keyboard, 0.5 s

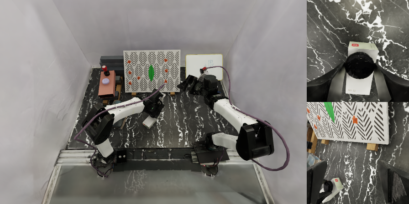R 187 674 522, -47 38 79, 79 58 20, 90. L -15 792 389, 23 91 35, 84 0 -54, 50. Camera 852, -2 86 52, 100 2 0

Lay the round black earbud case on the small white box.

L> x42
